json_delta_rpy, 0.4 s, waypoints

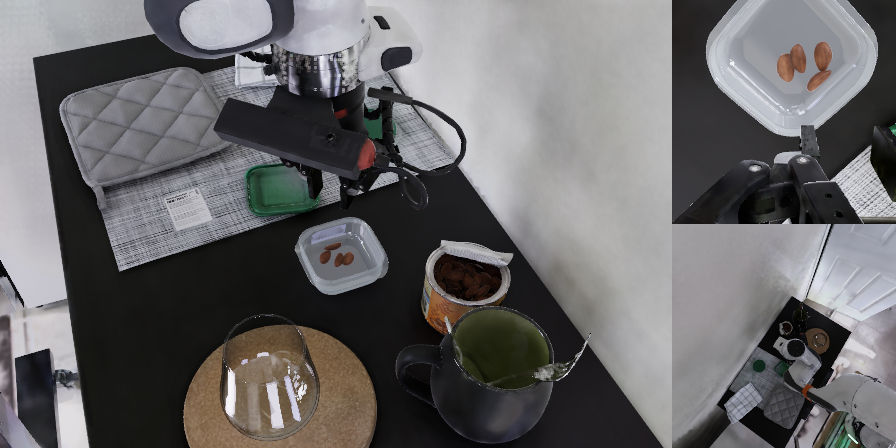R 582 -113 83, 6 5 -100, -71 71 -1, 31. Camera 403 -628 621, 23 64 -73, 94 -34 0

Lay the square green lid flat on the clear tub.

{"arm": {"position": {"x": -71.5, "y": 104.2, "z": 5.4}, "rotation": {"roll": -2.8, "pitch": 3.5, "yaw": 32.3}, "grip": 0.37}}
